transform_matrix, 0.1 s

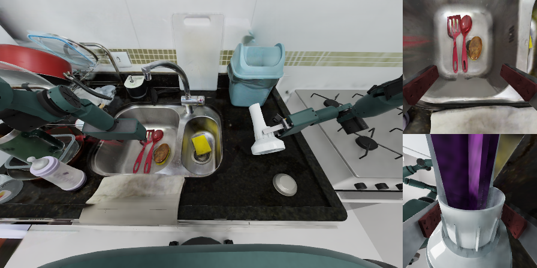R 525 -243 112, -16 95 -28, 37 -21 -91, 61. L 531 256 84, 34 0 -94, -2 -100 -1, 83. Base. Head 0 52. Camera 212 -1 512, 62 -1 -78, -2 -100 0
right matrix: 0.915 0.369 -0.162 0.525 0.251 -0.207 0.946 -0.243 0.315 -0.906 -0.282 0.112; gripper: 0.061
left matrix: 0.941 -0.020 0.337 0.531 -0.020 -1.000 -0.002 0.256 0.337 -0.005 -0.942 0.084; gripper: 0.083
base: 0.000 0.000 0.000
head: 0.000 0.900

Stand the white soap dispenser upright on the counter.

right matrix: 0.902 0.420 -0.104 0.529 0.177 -0.139 0.974 -0.249 0.395 -0.897 -0.200 0.123; gripper: 0.020
left gripper: 0.081
head: 0.000 0.902
